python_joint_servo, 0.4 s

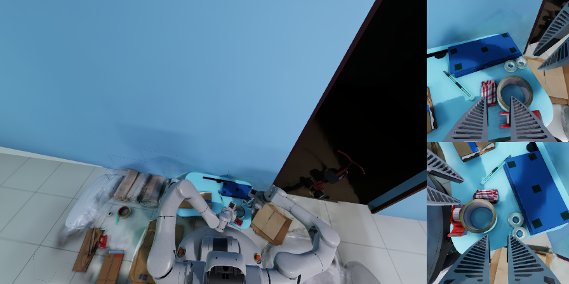R joints 7 -68 -71 -114 32 -59 44, 478 -220 116, 12 26 -96, 91 -41 0, 33. L joints -52 6 143 -123 -136 -28 48, 437 -84 109, 51 -27 -82, -47 -89 0, 42. Camera -50 47 1408, 66 3 -75, 6 -100 2
right.servo_j([0.125, -1.185, -1.245, -1.996, 0.563, -1.035, 0.764])
right.gripper.move(0.033)
left.servo_j([-0.903, 0.099, 2.492, -2.145, -2.367, -0.492, 0.839])
left.gripper.move(0.042)

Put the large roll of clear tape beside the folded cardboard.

right.gripper.move(0.034)
left.servo_j([-0.848, 0.064, 2.500, -2.029, -2.378, -0.464, 0.790])
